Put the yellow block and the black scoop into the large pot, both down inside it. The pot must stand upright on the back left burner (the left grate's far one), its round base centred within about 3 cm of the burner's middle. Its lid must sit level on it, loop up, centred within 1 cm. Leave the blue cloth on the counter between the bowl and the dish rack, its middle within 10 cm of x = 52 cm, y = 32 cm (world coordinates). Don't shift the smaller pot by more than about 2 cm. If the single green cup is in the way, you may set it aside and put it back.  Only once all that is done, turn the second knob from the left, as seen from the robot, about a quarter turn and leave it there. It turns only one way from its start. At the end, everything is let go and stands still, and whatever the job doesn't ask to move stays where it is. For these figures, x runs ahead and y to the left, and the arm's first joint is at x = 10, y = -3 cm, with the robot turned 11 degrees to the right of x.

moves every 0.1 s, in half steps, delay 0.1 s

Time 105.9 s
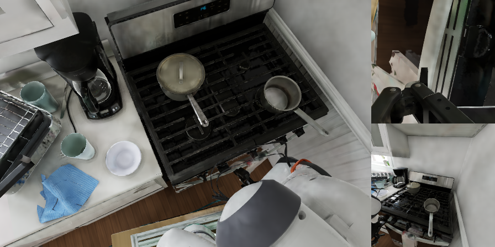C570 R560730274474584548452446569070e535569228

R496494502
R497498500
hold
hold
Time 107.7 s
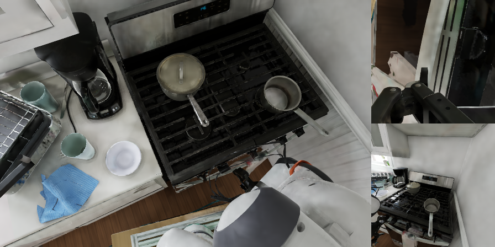C570 R560729274474584548452446569070e534569227

R502500504
hold
hold
hold
hold
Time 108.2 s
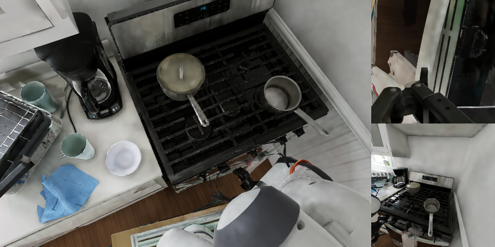C570 R560730274474584548452446569070e534569227

hold
hold
hold
hold
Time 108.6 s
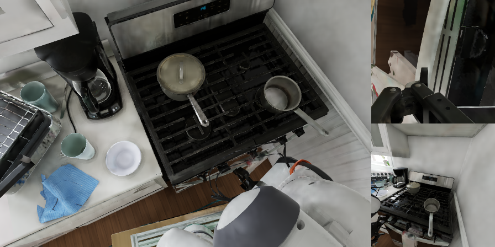C570 R560730274474584548452446569070e534569227

hold
hold
hold
hold
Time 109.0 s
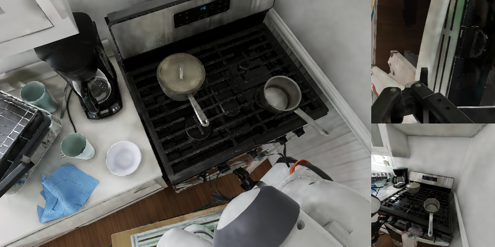C570 R560730274474584548452446569070e534569227

done
